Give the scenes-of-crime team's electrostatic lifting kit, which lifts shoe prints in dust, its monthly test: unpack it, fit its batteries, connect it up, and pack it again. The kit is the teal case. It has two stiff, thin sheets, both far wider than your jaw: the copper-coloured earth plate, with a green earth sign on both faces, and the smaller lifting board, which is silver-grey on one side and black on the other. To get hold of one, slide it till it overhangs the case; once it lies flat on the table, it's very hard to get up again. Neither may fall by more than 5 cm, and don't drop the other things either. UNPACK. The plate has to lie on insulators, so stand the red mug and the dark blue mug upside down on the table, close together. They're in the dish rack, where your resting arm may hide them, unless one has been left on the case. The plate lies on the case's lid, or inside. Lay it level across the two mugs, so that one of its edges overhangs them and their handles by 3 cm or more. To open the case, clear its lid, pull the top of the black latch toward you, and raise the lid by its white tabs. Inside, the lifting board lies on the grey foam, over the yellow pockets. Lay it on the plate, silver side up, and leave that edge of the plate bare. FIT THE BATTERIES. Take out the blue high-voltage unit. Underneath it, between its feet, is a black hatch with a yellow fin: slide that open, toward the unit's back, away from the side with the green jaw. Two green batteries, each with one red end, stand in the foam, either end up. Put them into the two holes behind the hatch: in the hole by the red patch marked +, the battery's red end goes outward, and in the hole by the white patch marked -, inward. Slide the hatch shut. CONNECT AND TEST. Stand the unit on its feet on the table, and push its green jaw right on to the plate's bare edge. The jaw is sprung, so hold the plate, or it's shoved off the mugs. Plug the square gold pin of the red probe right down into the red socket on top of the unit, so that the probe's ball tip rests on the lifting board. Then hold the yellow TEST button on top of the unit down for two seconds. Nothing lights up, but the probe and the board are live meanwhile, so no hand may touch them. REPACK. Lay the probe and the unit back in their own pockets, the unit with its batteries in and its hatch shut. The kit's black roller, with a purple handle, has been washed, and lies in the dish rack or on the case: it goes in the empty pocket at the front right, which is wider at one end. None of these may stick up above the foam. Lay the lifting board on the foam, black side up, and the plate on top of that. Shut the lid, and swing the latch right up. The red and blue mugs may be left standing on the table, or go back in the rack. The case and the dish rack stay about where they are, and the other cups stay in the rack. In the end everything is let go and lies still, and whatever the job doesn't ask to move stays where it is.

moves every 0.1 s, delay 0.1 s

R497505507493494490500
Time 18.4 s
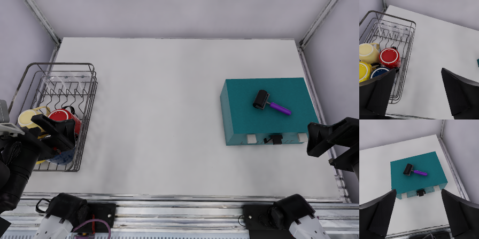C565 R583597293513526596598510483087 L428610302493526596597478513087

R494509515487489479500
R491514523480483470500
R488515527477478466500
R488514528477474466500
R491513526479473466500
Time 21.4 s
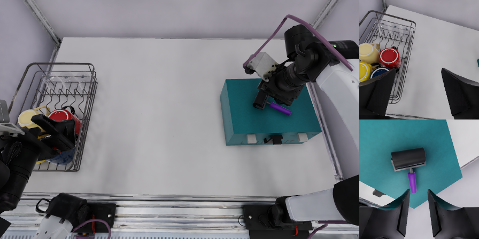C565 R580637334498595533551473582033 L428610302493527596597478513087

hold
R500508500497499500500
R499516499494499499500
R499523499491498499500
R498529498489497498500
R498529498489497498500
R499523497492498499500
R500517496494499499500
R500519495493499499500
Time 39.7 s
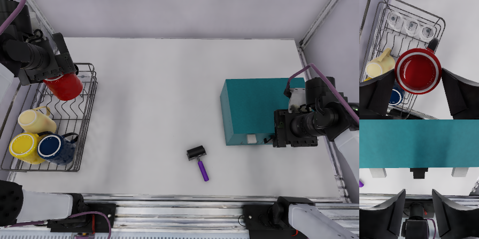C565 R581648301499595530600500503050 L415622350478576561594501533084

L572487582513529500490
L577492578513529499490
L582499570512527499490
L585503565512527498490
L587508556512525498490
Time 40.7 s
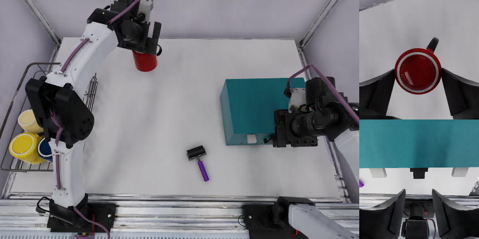C565 R581648301499595530600500503050 L474643390518576563596501471084

L555505518509512496490
L550503516509510495490
L543502515509509495490
L538502513508508495490
L528504513507505496490
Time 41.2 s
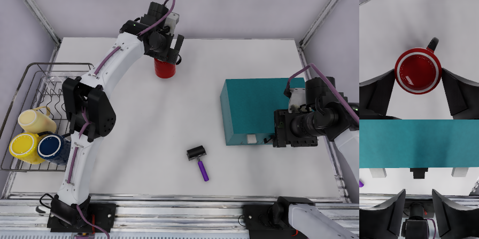C565 R581648301499595530600500503050 L491656392525577558591501459084

L520504514506504496490
L514502514506502497490
L512499514506502496490
L511494513506502496490
L510494511505502497490
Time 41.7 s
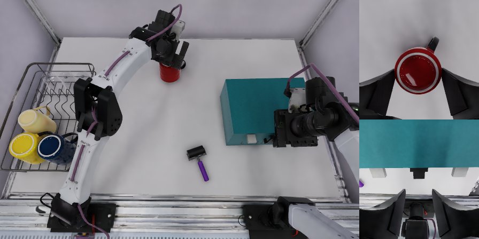C565 R581648301499595530600500503050 L494663393526578557590501457084

L509494509505502497490
L508493507504502497490
L507493505504502497490
L507494505504502497490
L507494505504502497490
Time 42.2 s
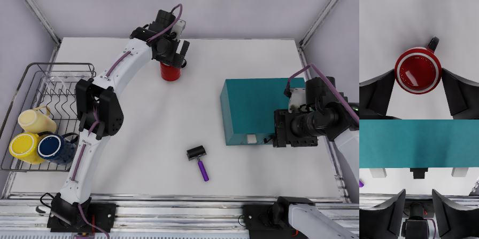C565 R581648301499595530600500503050 L495663394527577558590501457084

L506494504503501497490
L505494502
L503494501
L502494501
L502494501
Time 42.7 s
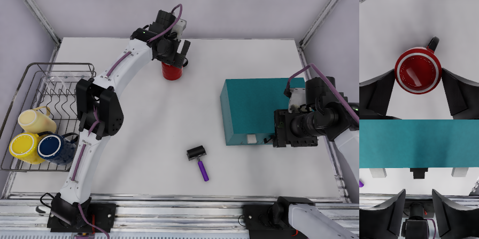C565 R581648301499595530600500503050 L496663395529576559590500456084

L501494501
L501494501
L501495501
L500495501
L500495501
L500495501
L500495501
L500495501
L500495501
L500495501
L500495501
L500495501501500500514
L500495501
L500496501
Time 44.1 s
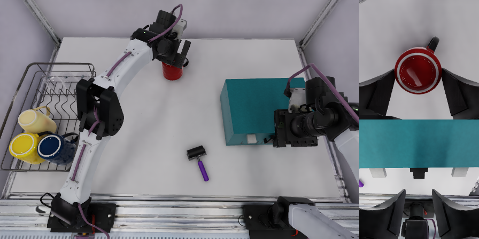C565 R581648301499595530600500503050 L497662395530575559589500455085

L499498499
L497505496
L496508495497500502500
L497509495497500502500
L497509495497500502500
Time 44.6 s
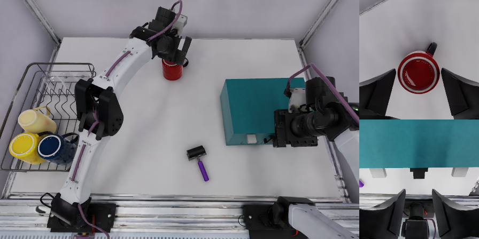C565 R581648301499595530600500503050 L497659396531572562589500455086

L497509495497500502500
L497509495497500502500
L497508495497500502500
L498506496
L499504497
L499503499
hold
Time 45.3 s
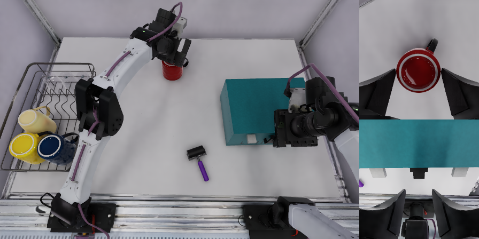C565 R581648301499595530600500503050 L497661395530575560589500455086

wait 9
L500484501503500498500
L501469501505500497500
L486456498504492495500
L471446496503484493500
L447450488498470492500
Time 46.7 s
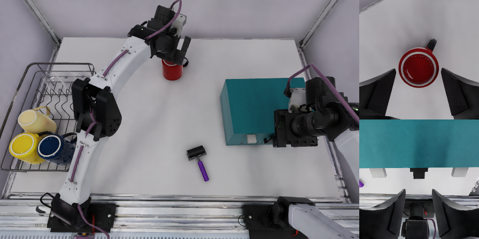C565 R581648301499595530600500503050 L496655394530573562590500457086

L429458482494460491500
L413469476491452490500
L407478471490449490500
L408483462491448490500
L412483456493448490500
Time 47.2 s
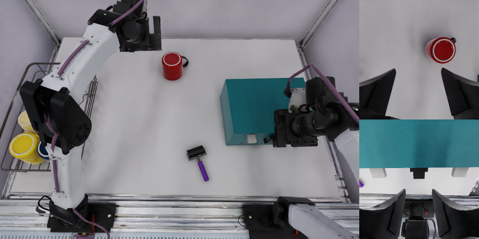C565 R581648301499595530600500503050 L470636386508573568599488502086

L415485448495449490500
L416486444497449491500
L418491438498450492500
L420495434499451494500
L425503428500453495500
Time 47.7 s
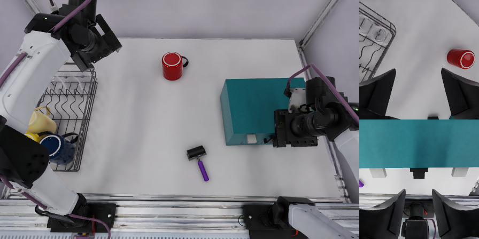C565 R581648301499595530600500503050 L439627364478576561580477556086

L429508424500454496500
L435514420501456497500
L439517419501458498500
L447523420500462499500
L453527422500465500500
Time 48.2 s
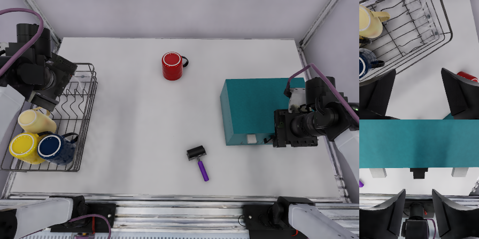C565 R581648301499595530600500503050 L415626334455575548540469586086

L463530430498471501500
L470533436497475501500
L477532447496480501500
L481533452494483501500
L486538465488488500500
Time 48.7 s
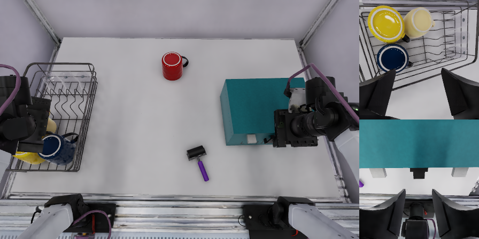C565 R581648301499595530600500503050 L404634308442573537511463592086

L489544475481491499500
L492536486482494499500
L494527491484495500500
L494516492489496501500
L494510492492496501500
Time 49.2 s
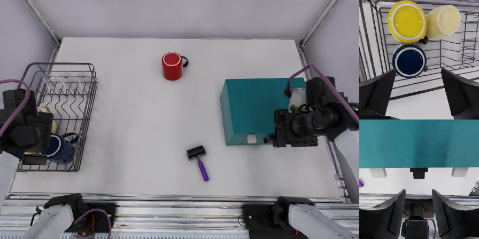C565 R581648301499595530600500503050 L402643303442577525505472596086

L494509492493497501500
L495509492493497501500
L495508493493497501500
L497507494494498501500
L498505496496499501500
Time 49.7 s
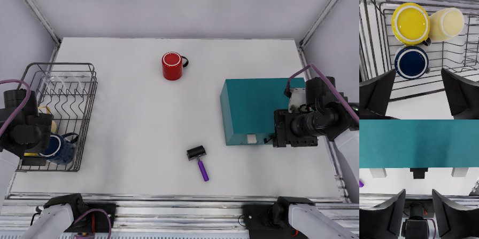C565 R581648301499595530600500503050 L401644301440577522503475597086

L499502498
hold
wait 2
L500508500496500499500
L501516500492500498500
L501519500491500498500
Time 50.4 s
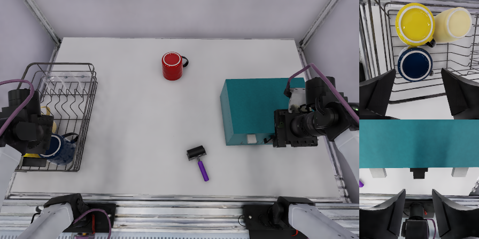C565 R581648301499595530600500503050 L400646300440578518502479598086

L501515501493500498500
L500508501497500499500
L500501502
L500499503
L500505503498500499500
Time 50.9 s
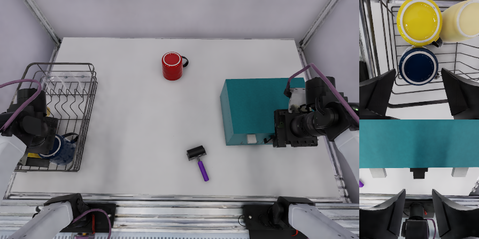C565 R581648301499595530600500503050 L400651300441580511502488599086

L500509503495500499500
L500512503493500498500
L500510503495500499500
L500507503496500499500
L501509501495501498500
L501512501493501498500
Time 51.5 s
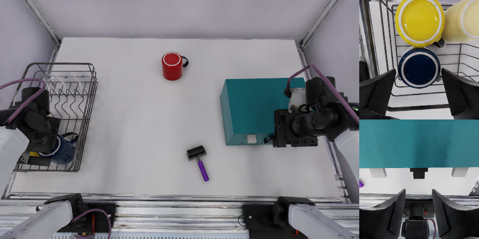C565 R581648301499595530600500503050 L400653300441581507501492600086

L501513501492501498500
L502514500491501497500
L503514498492501497500
L504513495492501496500
L505513492492502496500
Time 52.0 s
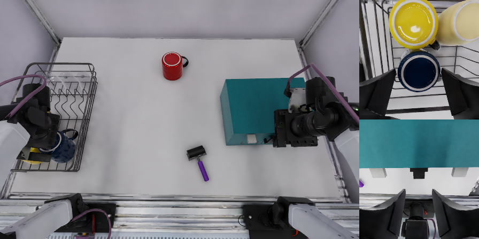C565 R581648301499595530600500503050 L399653303440580507500492600086

L505513491491502496500
L505513491491502496500
L505513491491502496500
L505513491491502496500
L505513491491502496500
L505513491491502496500
L505513491491502496500
L505513491491502496500
L505513491491502496500
L505513491491502496500
L505502491498502498500
L505491491505502499500
L505481490511502500500
L505471493516502501500
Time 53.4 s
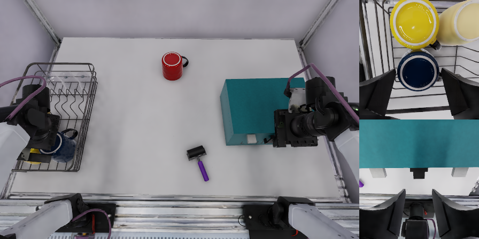C565 R581648301499595530600500503050 L399652302440580508500490600086

L504477497512502500500
L504490499505502499500
L504500500499502498500
L503503501498502498500
L503502502498502498500
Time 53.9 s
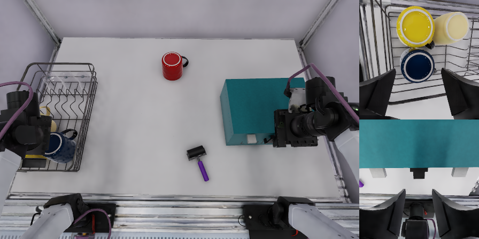C565 R581648301499595530600500503050 L400645300438576519501476597086

L503502502499502498500
L503501502
L503500502
L503500501
L502499501
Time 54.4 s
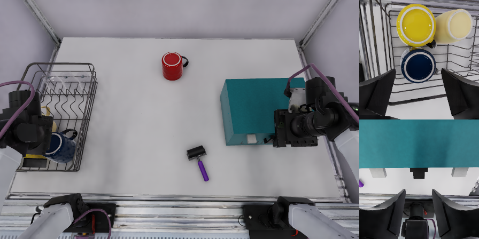C565 R581648301499595530600500503050 L400646300439577518501478598086

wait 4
L500498501
L500498501
hold
hold
L499498501
L500507504495500499500
L501514507491500498500
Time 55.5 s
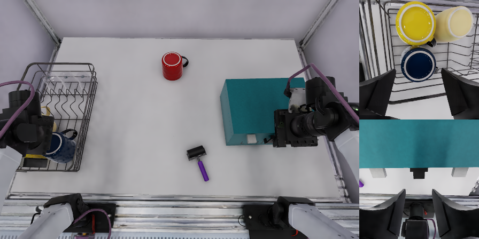C565 R581648301499595530600500503050 L401646300440578518502478598086

L501516507490500498500
L501514505492500499500
L501507501497499499500
hold
hold
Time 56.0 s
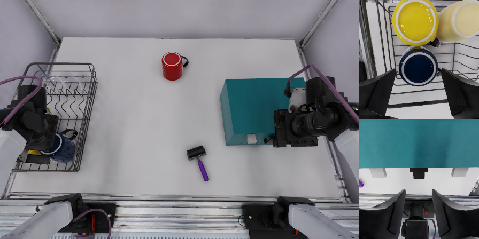C565 R581648301499595530600500503050 L400650302441580510502488599086

L501505501498500500500
L501509501495500499500
L501513501493500499500
L501511501494500499500
L501509501495500499500
L501509500495500499500
L501512500494500499500
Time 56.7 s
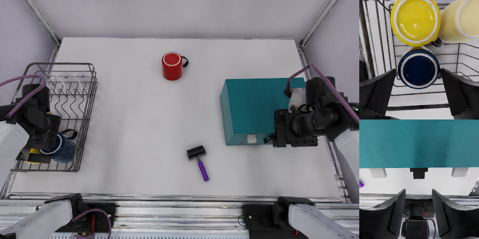C565 R581648301499595530600500503050 L400653302442581506501494600086

L501513500493500499500
L501511500494500499500
L501508500496500500500
L501504499
L501502499
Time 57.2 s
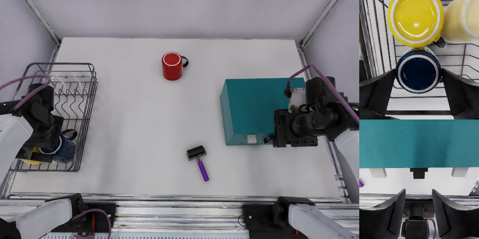C565 R581648301499595530600500503050 L400656302443582501501500600086

L501502499
L501502499
L501502499
L500502499
L499502499
hold
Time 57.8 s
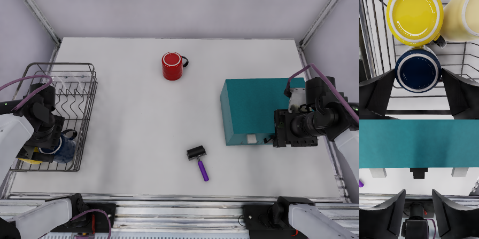C565 R581648301499595530600500503050 L401657302443582501501500600086

hold
hold
hold
L499501499499500500474
L499501499499500500474
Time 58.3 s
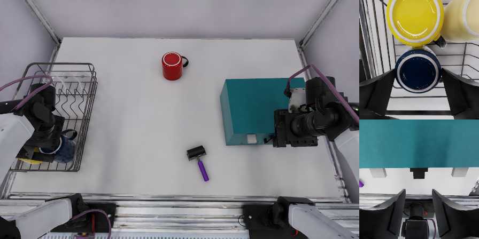C565 R581648301499595530600500503050 L401657302443582500501500600086

L500501499499500500476
L500501499499500500476
L500501499499500500476
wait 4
L498495500503499500490
L496489501506499501490
L496479502511498502490
L496468503517498503490
L495456502519498503490
L495448502518498503490
